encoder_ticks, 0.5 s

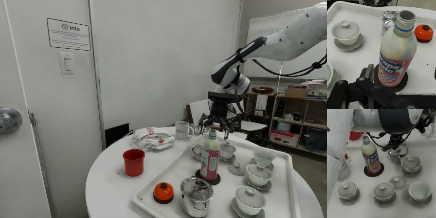R joints -14 62 -3 -69 48 93 36, 648 8 156, -20 80 -56, 96 28 6, 85. Camera 425 611 435, 61 -75 -26, -77 -64 2
1889,2749,2011,1264,2598,3102,2459,85

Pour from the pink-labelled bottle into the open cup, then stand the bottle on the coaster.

1884,2771,2014,1290,2604,3075,2502,85
